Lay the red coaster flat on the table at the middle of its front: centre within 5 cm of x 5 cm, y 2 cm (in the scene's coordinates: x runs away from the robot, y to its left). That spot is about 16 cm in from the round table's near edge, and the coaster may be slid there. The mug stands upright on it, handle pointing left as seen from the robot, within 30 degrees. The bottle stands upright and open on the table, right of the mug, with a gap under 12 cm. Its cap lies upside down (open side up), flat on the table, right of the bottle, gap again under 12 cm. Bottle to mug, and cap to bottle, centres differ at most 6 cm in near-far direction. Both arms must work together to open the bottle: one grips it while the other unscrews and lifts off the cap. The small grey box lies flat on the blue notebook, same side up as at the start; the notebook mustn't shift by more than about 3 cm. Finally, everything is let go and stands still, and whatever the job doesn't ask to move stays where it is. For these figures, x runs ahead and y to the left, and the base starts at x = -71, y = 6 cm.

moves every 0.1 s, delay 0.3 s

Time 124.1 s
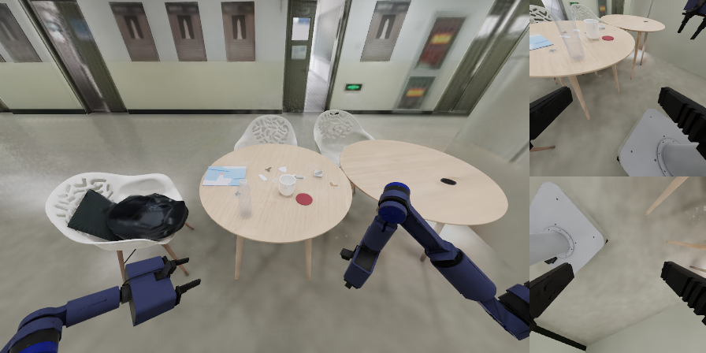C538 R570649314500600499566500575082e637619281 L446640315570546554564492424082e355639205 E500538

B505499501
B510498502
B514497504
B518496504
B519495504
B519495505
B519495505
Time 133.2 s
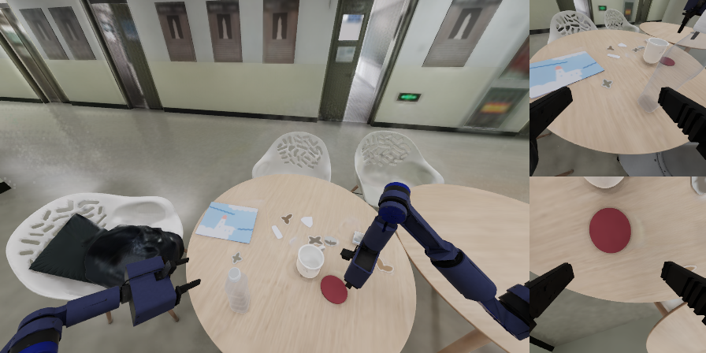C538 R569645315500600499565500576083e636615281 L445635314570546555565492424082e355634203 E500538

hold
hold
hold
R499515498e503506492
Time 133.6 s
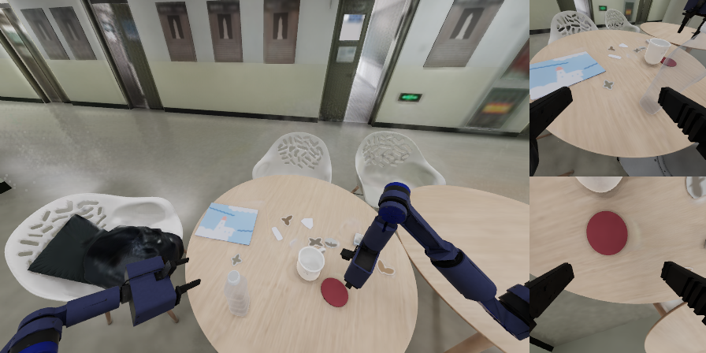C538 R569650315500600499566500575083e636621280 L444640316570546554564492424082e354640205 E500538

R498548490e510517474
R499572480e515523460
R501559480e513517466
R501526490e506507484
R501506498
hold
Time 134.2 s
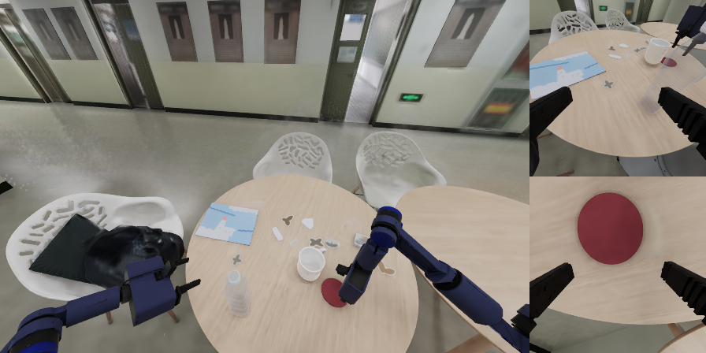C538 R568670310500600499566500575083e639626272 L444640316570546554564492424082e354640205 E500538

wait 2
R500502499
R499504499
R499505499
R499505499
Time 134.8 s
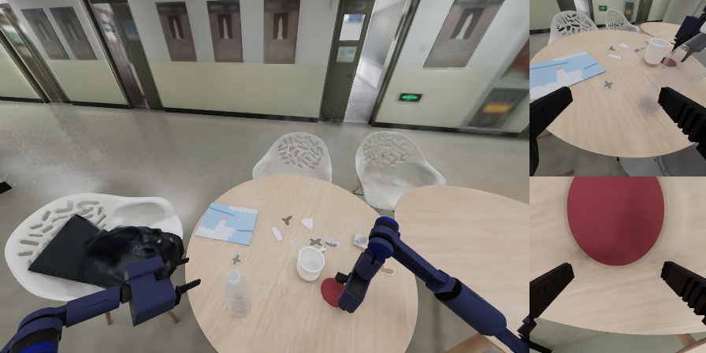C538 R568675309501600499566500575083e640628268 L444640316570546554564492424082e354640205 E500538

R500505499
R500504499
R499503499
R499504499
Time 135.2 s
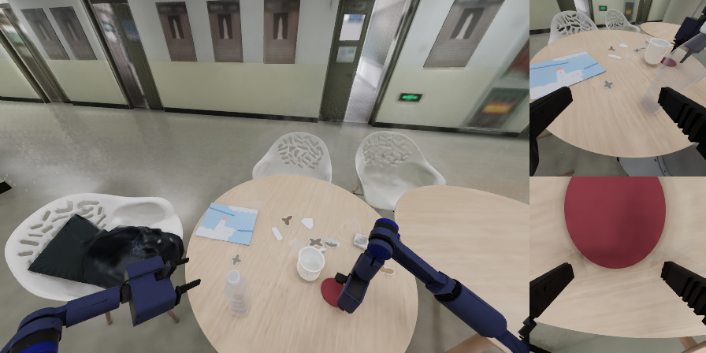C538 R568676309500600500566500575083e640628268 L444640316570546554564492424082e354640205 E500538

R500504499
R500504500
R500504500
R500504500
